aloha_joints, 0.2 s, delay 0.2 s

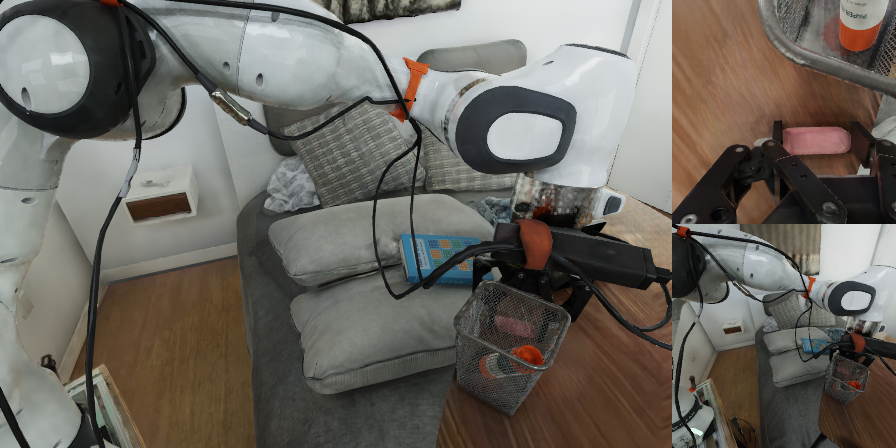R joints -3 34 -38 -86 14 106 -69, 544 -372 -14, -15 -1 -99, -45 89 6, 59. Camera 128 -518 404, 54 66 -52, 75 -66 -7
[-0.057, 0.589, -0.657, -1.495, 0.245, 1.843, -1.197, 0.67]

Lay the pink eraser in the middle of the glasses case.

[-0.181, 0.627, -0.556, -1.255, 0.338, 1.766, -1.460, 0.21]
